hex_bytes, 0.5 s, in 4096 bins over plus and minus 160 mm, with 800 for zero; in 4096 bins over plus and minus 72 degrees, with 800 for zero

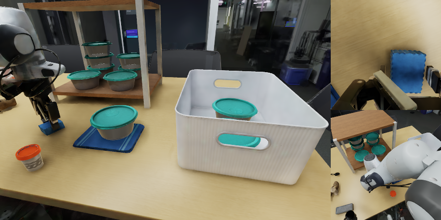R -402 314 521, 0 100 0, -82 0 58, 64. Camera 338, -1 46 89, 100 2 0

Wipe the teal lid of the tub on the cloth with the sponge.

7FE7FE801800800800BAF
